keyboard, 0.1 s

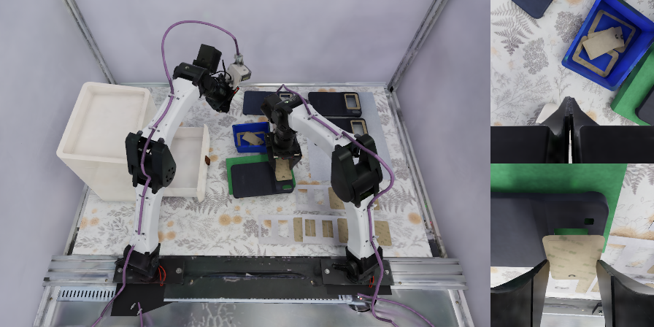R 110 868 499, -1 100 3, 99 1 13, 51. L -69 777 667, 49 80 36, 57 2 -82, 0. Camera 951, -1 86 51, 100 1 0

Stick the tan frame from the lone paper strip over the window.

R> f4 s1 x6
